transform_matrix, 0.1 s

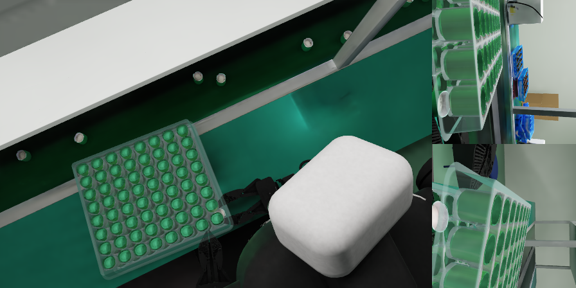R 140 127 128, 5 99 -12, 100 -5 0, 28. L 106 175 152, 94 -31 -14, -32 -95 0, 0. Camera 167 125 1129, 14 -7 -99, -43 -90 0
right matrix: 0.008 0.999 0.052 0.140 0.119 -0.053 0.991 0.127 0.993 -0.002 -0.120 0.128; gripper: 0.028
left matrix: 0.139 -0.316 0.939 0.106 -0.042 -0.949 -0.313 0.175 0.989 0.004 -0.145 0.152; gripper: 0.000

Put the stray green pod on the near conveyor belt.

right matrix: 0.006 0.998 0.057 0.141 0.120 -0.057 0.991 0.102 0.993 0.001 -0.120 0.131; gripper: 0.015
left matrix: 0.140 -0.316 0.939 0.106 -0.042 -0.949 -0.313 0.175 0.989 0.004 -0.146 0.153
